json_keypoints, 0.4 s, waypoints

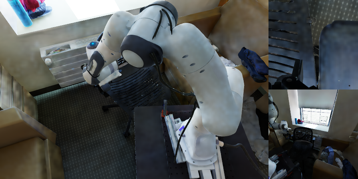R 367 471 225, -1 -3 -100, -53 85 -2, 88. Camera -266 313 1147, 54 -3 -84, -6 -100 0
{"arm": {"points": [368.4, 474.0, 345.2, 395.5, 425.0, 226.2, 338.5, 516.2, 224.3]}}

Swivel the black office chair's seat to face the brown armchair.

{"arm": {"points": [372.8, 477.2, 335.7, 389.8, 449.6, 215.9, 355.4, 502.9, 215.5]}}
